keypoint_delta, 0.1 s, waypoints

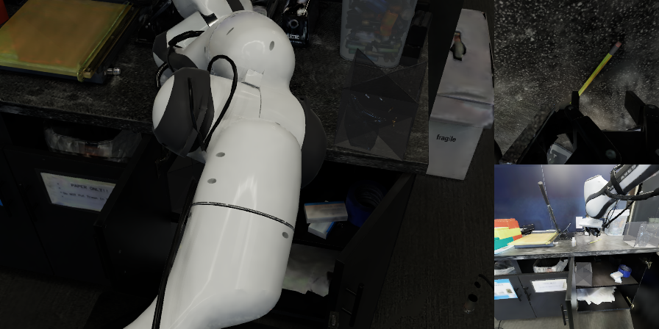R -26 780 1085, 24 89 38, -76 -7 65, 60. Camera 1228, 0 71 71, 100 0 0

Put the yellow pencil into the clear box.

R503513509530473532504494510
